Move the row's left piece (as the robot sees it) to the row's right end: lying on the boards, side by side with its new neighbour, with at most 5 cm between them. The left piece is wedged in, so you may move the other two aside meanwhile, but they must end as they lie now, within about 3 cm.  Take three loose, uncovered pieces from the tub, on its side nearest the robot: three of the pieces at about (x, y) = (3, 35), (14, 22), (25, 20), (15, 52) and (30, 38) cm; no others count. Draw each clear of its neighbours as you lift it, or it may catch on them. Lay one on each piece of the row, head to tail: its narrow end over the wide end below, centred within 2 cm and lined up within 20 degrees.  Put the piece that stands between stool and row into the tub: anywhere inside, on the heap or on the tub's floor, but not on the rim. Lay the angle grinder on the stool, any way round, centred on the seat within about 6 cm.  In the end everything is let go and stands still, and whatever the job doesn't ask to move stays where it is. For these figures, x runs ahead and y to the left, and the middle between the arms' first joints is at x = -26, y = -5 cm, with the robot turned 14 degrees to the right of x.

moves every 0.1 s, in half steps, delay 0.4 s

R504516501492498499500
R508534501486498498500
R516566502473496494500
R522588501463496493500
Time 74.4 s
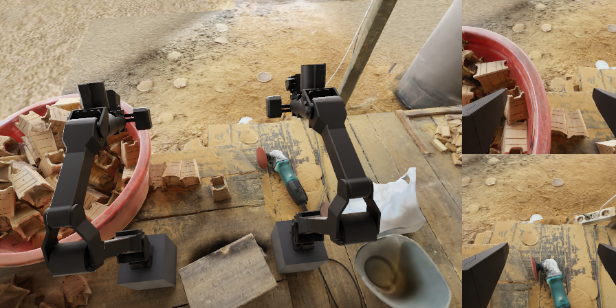C556 R545638392491565576599501511087 L416639380492564576599500510086

R528608500453494492500
R530616502449494491500
R532620502449492491500
R530622502449492491500
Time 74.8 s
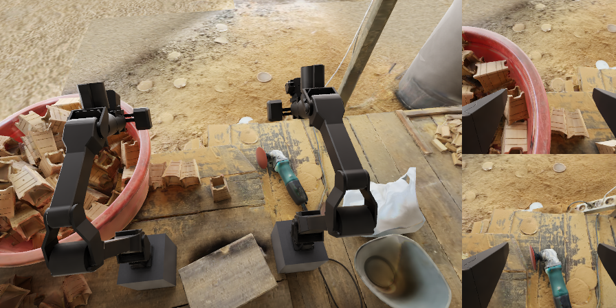C556 R547647392491574566599500513086 L416639380492564576599500510086

R530620502449492491500
R530620500449492489500
R526614502459494490500
R524616501465494493500
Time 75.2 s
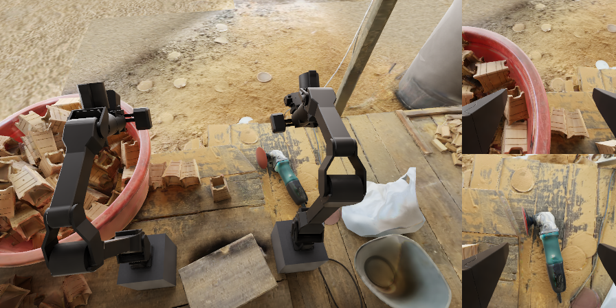C556 R553671392493593536598500518086 L416639380492564576599500510086

R514608502478496497500
R508602501488500498500
R504574501
R500554498
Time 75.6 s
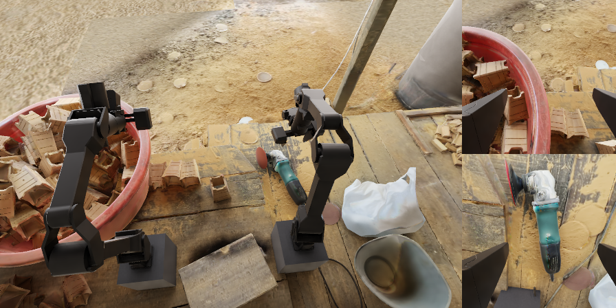C556 R558694391498600504597501523086 L416639380492564576599500510086

R500524500
R500508500
hold
hold
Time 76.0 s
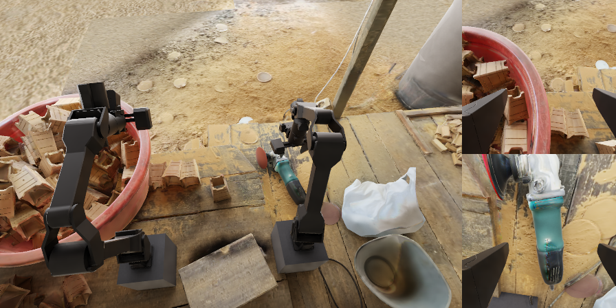C556 R560711391499600496597502524086 L416639380492564576599500510086

hold
hold
R502522500500496498500
R500546498500494500500
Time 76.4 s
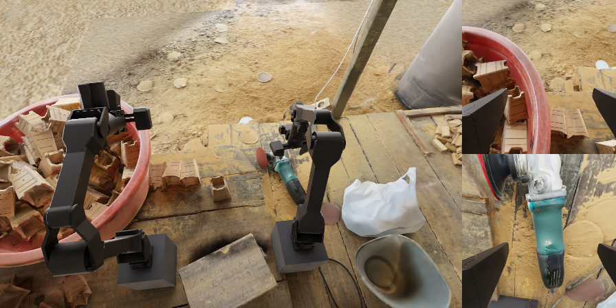C556 R559714391499600496597502524086 L416639380492564576599500510086

R499580494500488500500
R501600494500486500500
R501594496500488500500
R500576498500492500500
R500562500
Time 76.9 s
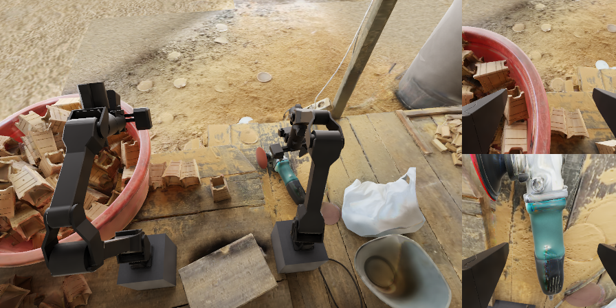C556 R560718391500600497597501525086 L416639380492564576599500510086

R500556498
R500548498
R500542500
R500524500
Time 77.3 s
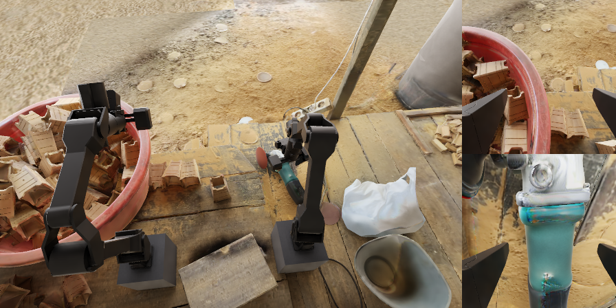C556 R560737390500600497594501533086 L416639380492564576599500510086

R500506500
R500500502
hold
hold
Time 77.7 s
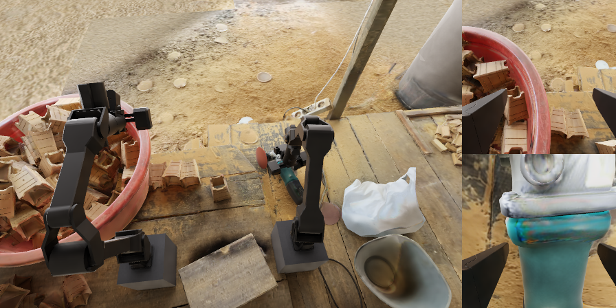C556 R560746389500600497594501533086 L416639380492564576599500510086

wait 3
R500498500500500500460
R502498498500500500460
R500500500500500500460
R502500502500500500460
R504500503500500500460
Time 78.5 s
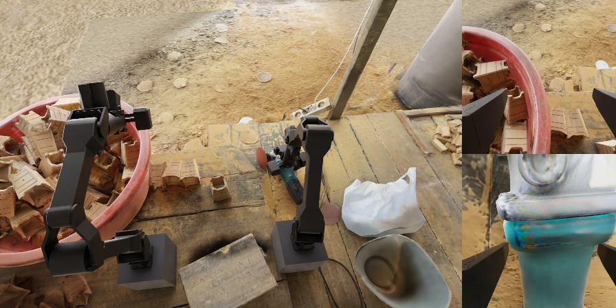C556 R560747389500600497594501533086 L416639380492564576599500510086

R504498503500500498460
R504498501
hold
R500478500
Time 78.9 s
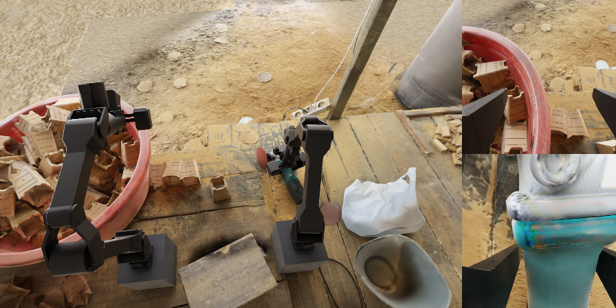C556 R559747389499600496594503534061 L416639380492564576599500510086

R498458500
R492428503
R483406504
R468404500504504501490
R455410492504508503490
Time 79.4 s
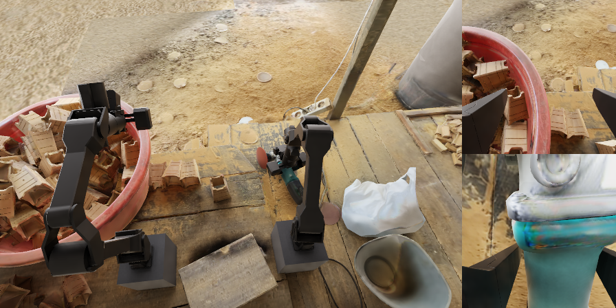C556 R560746388500600496594502534061 L416639380492564576599500510086

R436418483502512502490
R420424479502516500490
R411426474502518500490
R409428472502518500490
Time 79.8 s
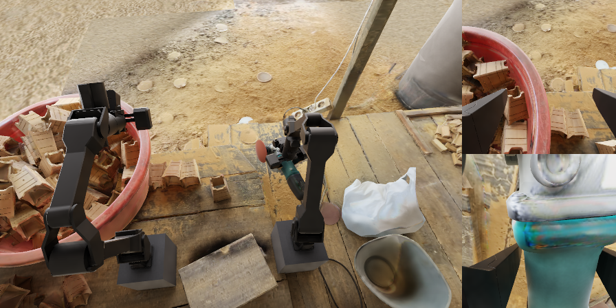C556 R556730388501600496595501532061 L416639380492564576599500510086

R413434468502518500490
R414438462502518500490
R418444453502516502490
R425450445502514502490
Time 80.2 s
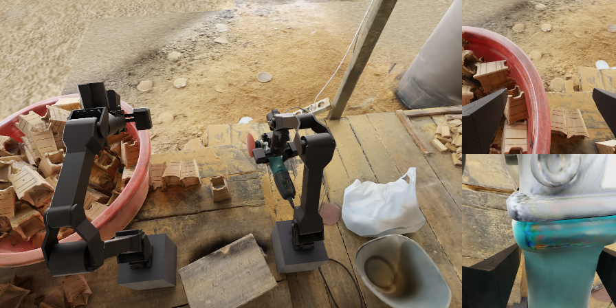C556 R540716383501600496598500522061 L416639380492564576599500510086

R430460436502514502490
R433466426502514500490
R439474417502512500490
R441478411502510502490
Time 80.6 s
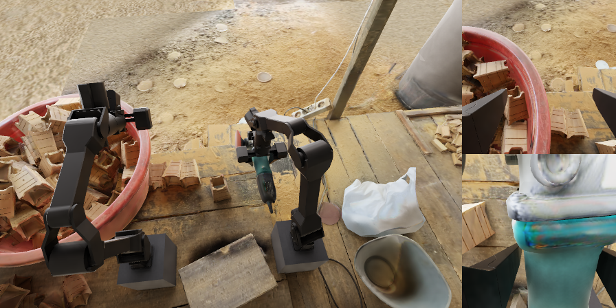C556 R524705375502600496599499510061 L416639380492564576599500510086

R446486404502510502490
R449488398502510502490
R452492395502510502490
R455494397502512502490
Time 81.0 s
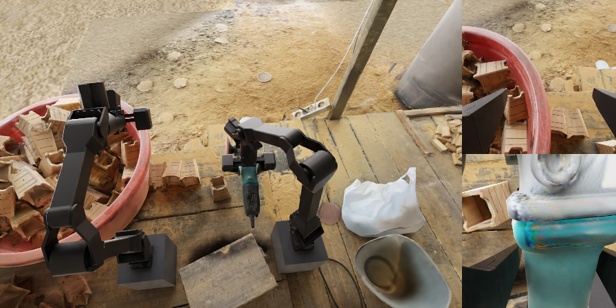C556 R512700360503600496600497502061 L416639380492564576599500510086

R461496398502516502490
R467496399500518502490
R477498400500524502490
R483502401500526502490
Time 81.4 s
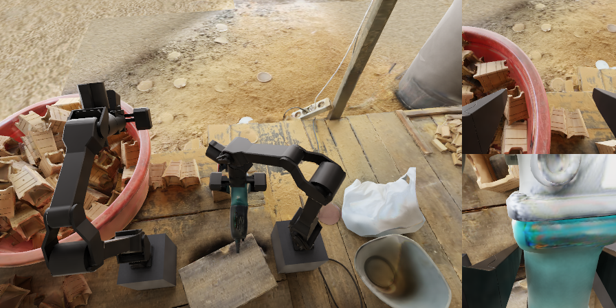C556 R503699340503600497600496495061 L416639380492564576599500510086

R491506402500532502490
R495506402502536502490
R503508406502540502490
R507508406500542502490
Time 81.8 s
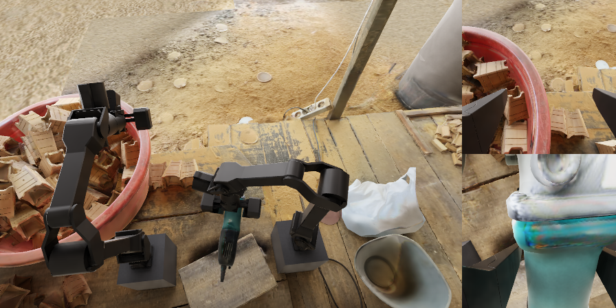C556 R498699320504600498598495481061 L416639380492564576599500510086

R512510409500546502490
R515512405499546504490
R516514409500546502490
R516514413500544502490
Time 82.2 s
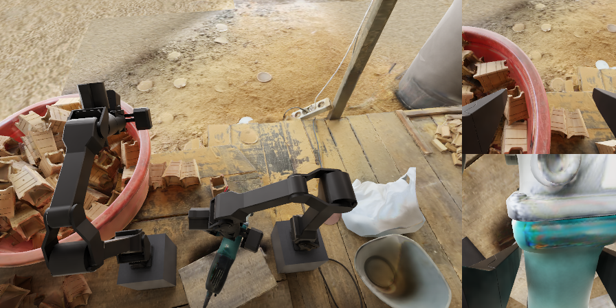C556 R498702301505600500590496457061 L416639380492564576599500510086

R511522435500534502490
R507530450500524502490
R503538474498512502490
R500542488498506502490
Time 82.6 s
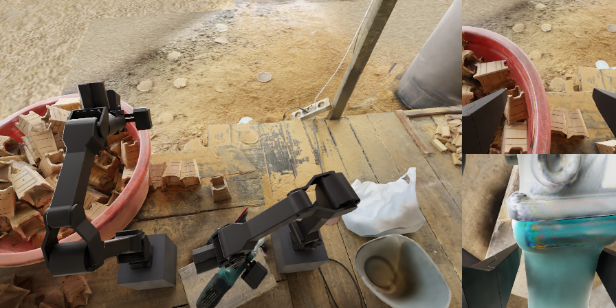C556 R502705284504600501572497431061 L416639380492564576599500510086

R497542495
R497538495
R499518496
R498502498
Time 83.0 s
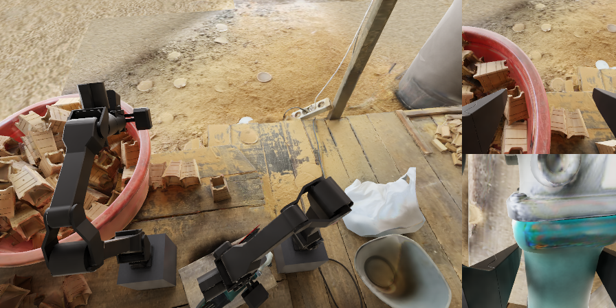C556 R504712276504600501561498421061 L416639380492564576599500510086

R496496497
R498496498
R496496497
R498496498
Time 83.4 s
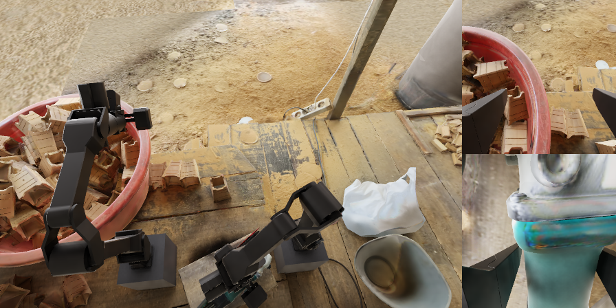C556 R504719275504600501561498421061 L416639380492564576599500510086

hold
hold
hold
hold
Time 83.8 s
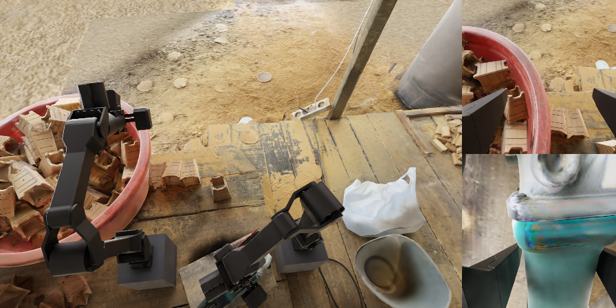C556 R504718275504600501561498421061 L416639380492564576599500510086

R500504500
R498506500
R502510500
R502510500
R500510500
R500510500
R500510502
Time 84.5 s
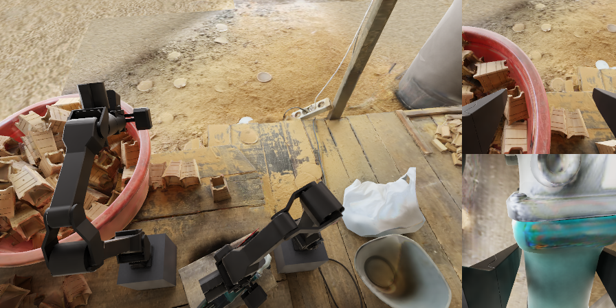C556 R503719275503600500561498421061 L416639380492564576599500510086

R502510500
R502510500
R502510500
R500510502
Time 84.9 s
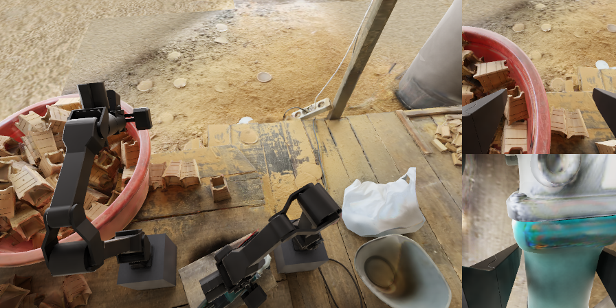C556 R504720275503600500561498421061 L416639380492564576599500510086

R502512502
R500500500
R500500500500500500490
hold
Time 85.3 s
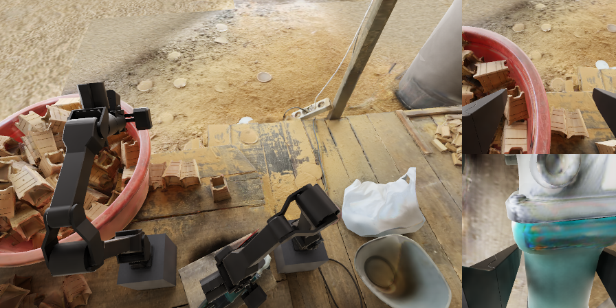C556 R504722275503600501561499421061 L416639380492564576599500510086

hold
hold
hold
R502502500500500500527 L507510507495510505500
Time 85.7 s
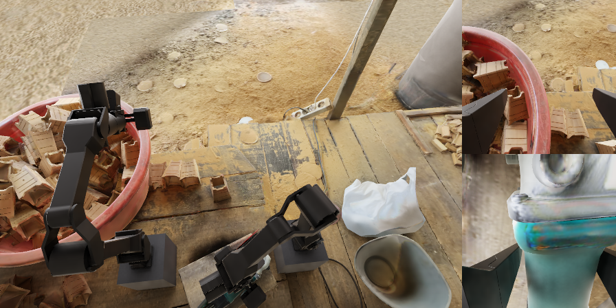C556 R503722275503600501561499421060 L416639380492564576599500510086

R500502500500500500527 L514520514490522511500
R502502500500500498525 L529532526481542522500
R502500502500500500505 L540544536474556529500
L547554543469564534500
